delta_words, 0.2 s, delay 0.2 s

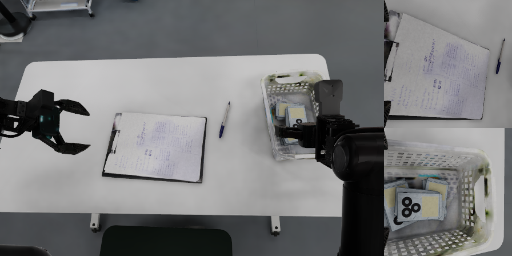R 254 725 322, -1 84 54, 100 1 0, 94. L -346 725 325, 60 79 14, 15 7 -99, 94. Camera 858, -6 91 41, 100 7 0

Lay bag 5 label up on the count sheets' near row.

R right 19 down 4 tipnear 5 cw 1 L right 6 up 3 away 2 tipnear 2 cw 6 tipleft 4
